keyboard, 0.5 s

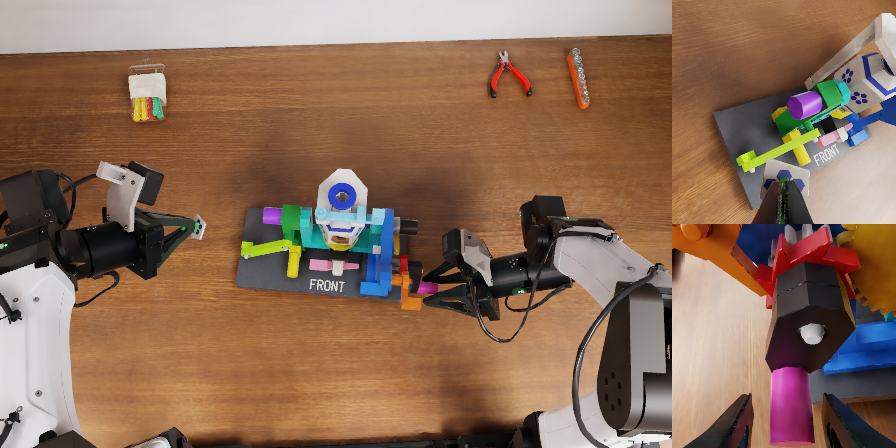R 149 814 212, -87 48 -6, 8 27 96, 35. L -196 702 270, 66 59 46, 74 -44 -50, 3. Camera 906, 1 93 36, 100 -1 0

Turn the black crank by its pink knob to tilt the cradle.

R> x2 L> x3
